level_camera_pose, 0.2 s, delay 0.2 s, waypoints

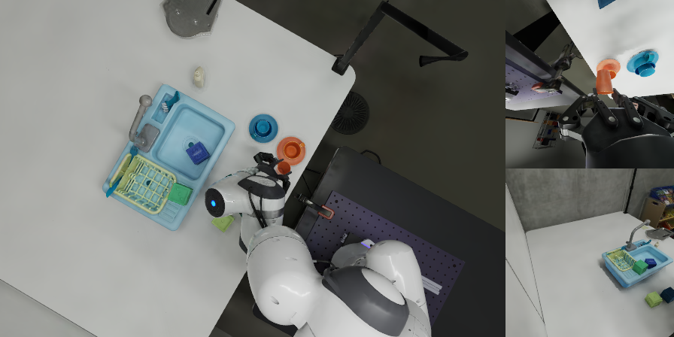R 100 1162 48, 53 81 26, -52 7 85, 41. Camera 1319, 1 100 4, 100 -1 0
R525790262553581526448507585041

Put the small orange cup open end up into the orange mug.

R531795274564567537449502586001
